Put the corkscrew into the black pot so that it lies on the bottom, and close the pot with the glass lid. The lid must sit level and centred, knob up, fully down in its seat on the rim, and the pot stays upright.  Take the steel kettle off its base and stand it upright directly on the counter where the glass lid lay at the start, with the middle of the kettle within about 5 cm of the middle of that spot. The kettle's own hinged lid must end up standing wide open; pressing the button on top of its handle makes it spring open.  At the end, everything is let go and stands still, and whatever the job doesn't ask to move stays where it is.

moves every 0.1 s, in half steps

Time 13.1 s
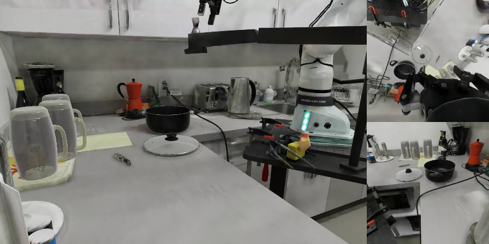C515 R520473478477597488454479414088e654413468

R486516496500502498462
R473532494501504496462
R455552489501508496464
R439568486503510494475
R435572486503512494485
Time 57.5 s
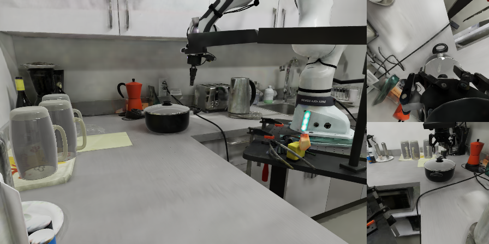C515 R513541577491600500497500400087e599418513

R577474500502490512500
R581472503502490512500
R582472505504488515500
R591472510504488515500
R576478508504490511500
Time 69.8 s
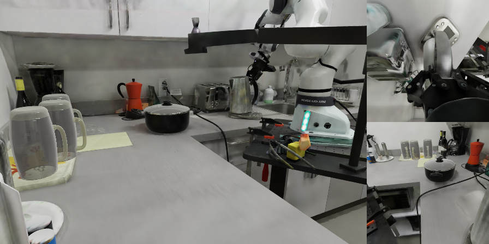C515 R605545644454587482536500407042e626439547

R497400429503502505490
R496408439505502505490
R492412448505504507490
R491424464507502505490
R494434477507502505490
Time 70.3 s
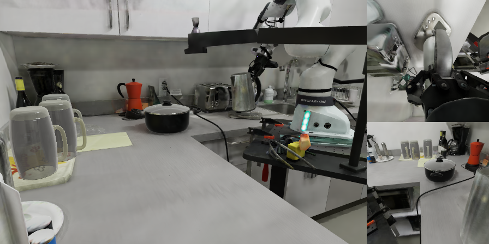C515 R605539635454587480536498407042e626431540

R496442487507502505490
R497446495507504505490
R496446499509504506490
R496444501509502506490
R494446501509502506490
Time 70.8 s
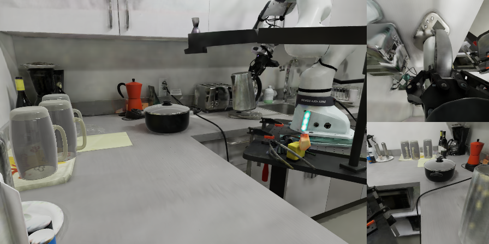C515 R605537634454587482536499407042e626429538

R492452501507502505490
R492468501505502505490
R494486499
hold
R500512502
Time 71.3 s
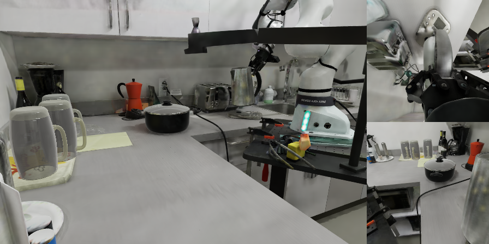C515 R604530633452587484534502406042e626425534

R501512504
R503510509
R502506512
R500504512
R500504510
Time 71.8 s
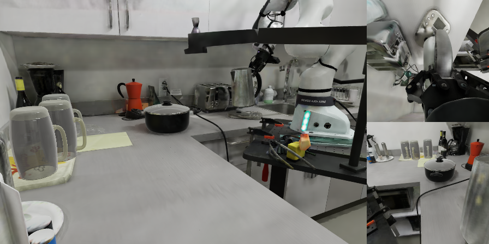C515 R605531633452587485534502406042e626425534

R499502508
R499500508
R499498508
R499498506
hold
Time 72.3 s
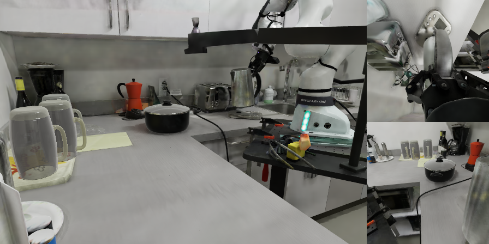C515 R604532634452587485535503406042e626426535

hold
R501498496
R501498496
R501498496
R489490482498498500490
R478480470
R463468452498494500490
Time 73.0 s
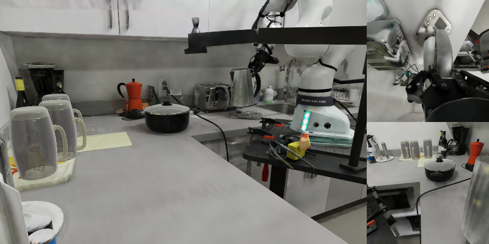C515 R603531634452586484536502407042e625426535

R450454433498494500490
R459458437
R455456424498496498490
R455456416496496497490
R454456410497498495490
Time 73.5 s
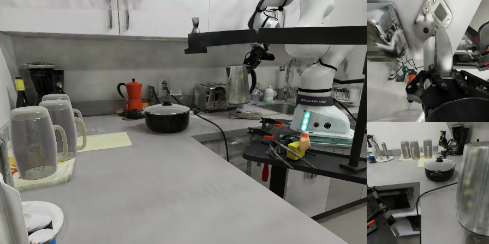C515 R594525627452586481541503409042e623421529

R449456403497496495490
R447456400497496493490
R447458399497496493490
R466468418499498494490
R466472418499498492490
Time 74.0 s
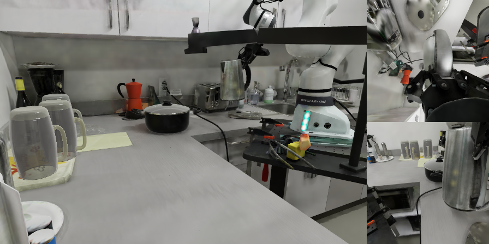C515 R583518614452585477545502411042e622416519

R466474418499498492490
R457474412499498492490
R469480428499500492490
R465480426501500492490
R464480423501498494490
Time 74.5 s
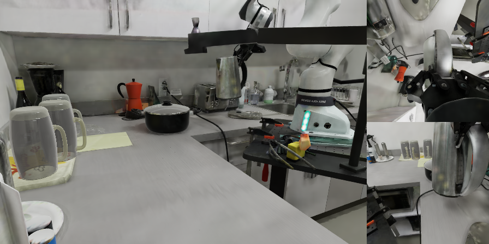C515 R574514603454585474549500413042e621412511

R457480416501498494490
R468484432503500494490
R463486429503500494490
R459486427503498496490
R452486421
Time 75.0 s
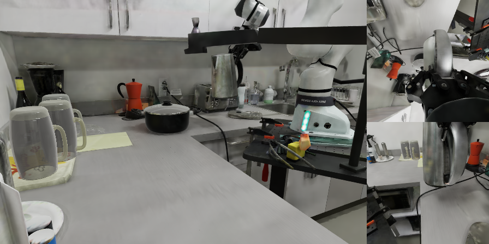C515 R565511592455584470554499416042e621410504

R463490438
R458490435504502499490
R456492430504500499490
R449492423502500498490
R461494439
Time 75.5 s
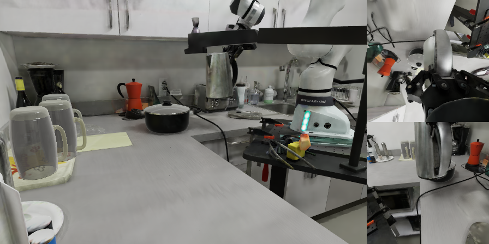C515 R556510580457584467558498418042e621408498

R457494437502502498490
R456496434504500499490
R449498427504500501490
R463498441
R459500439504502499490
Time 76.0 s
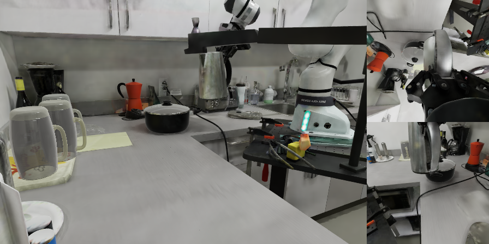C515 R546510569457583464562498422042e621408493

R459500437504502499490
R450500429504502499490
R462498443
R459498441504502499490
R459498439504502501490
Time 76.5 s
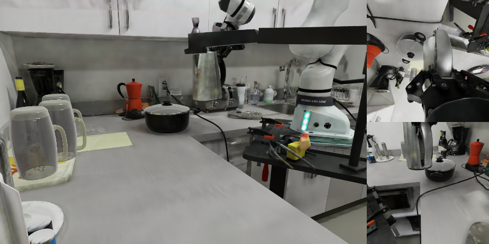C515 R537510558459583462565498424042e620407489

R452498432504500501490
R464500448
R460500443504502499490
R458500443504502499490
R449500435502502500490
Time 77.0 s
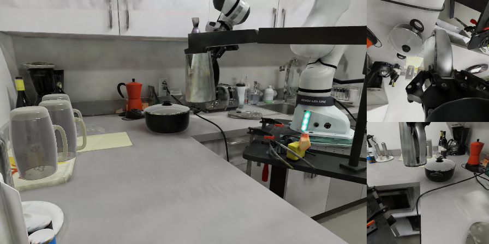C515 R528510547460582459569498428042e620407487

R463498450
R460498445504502501490
R458500445504502501490
R451500438504502501490
R463498450
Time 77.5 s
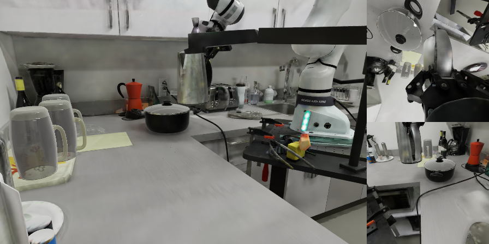C515 R518511536460581457572498431042e619407485

R460504447504502499490
R458508447504502499490
R449512441504500501490
R461510455
R457524455502502500490
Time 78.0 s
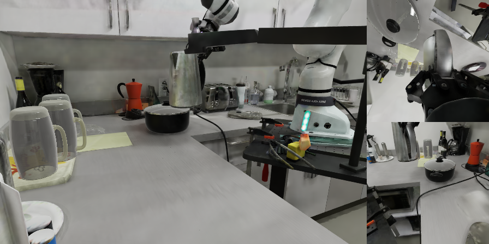C515 R510511524462581455575499434042e617407484

R456536457502502500490
R454542460502502500490
R452556458502502502490
R454568458
R462560470502506502490
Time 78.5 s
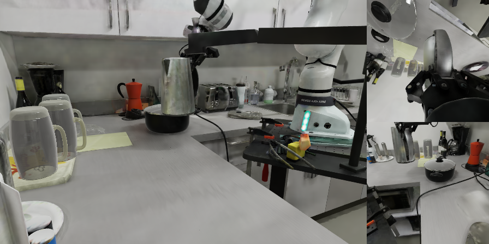C515 R502519515462580453576498435042e613408488

R471566477503504505490
R476566484503504505490
R481564489505504505490
R487548494506502503490
R490542496506502503490
